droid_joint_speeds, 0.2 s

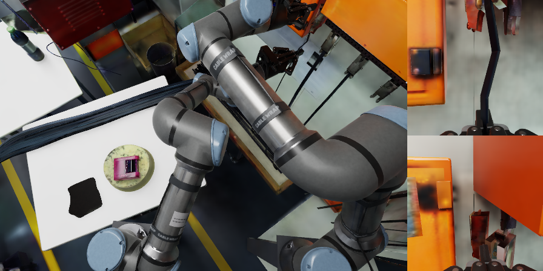R joints -52 -120 -59 -145 14 144, 726 -248 522, 44 -89 -14, -90 -44 0, 0. L joints -110 -155 -64 45 50 -4, 730 -277 320, 50 -86 8, -86 -50 0, 6. Camera 78 6 1071, 36 6 -93, 8 -100 -4

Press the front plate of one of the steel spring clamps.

[-0.01, 0.03, -0.05, 0.04, -0.01, -0.03, 1.00, 0.00, 0.00, 0.00, 0.00, 0.00, 0.00, 1.00]
